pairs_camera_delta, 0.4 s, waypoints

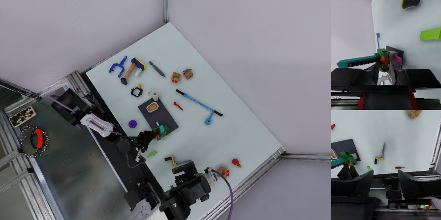R 86 301 718, 32 -5 95, 43 90 -10, 79. L -57 142 873, 94 7 32, -32 43 85, 31. Camera 955, 0 -26 -97

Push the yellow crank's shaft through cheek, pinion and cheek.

R: position x=-80 y=-26 z=+114 rotation rx=-1.4 ry=+20.5 rz=+6.9 grip=+1 | L: grip=-13
